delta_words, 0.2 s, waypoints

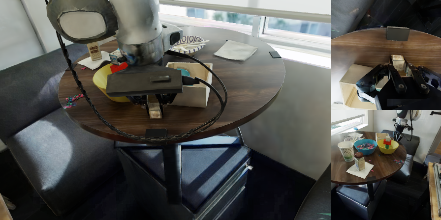R -63 351 462, 1 98 17, -100 0 5, 30. Camera 371, -6 61 79, 99 11 0

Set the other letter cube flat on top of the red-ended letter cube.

R right 0 cw 1 close 29
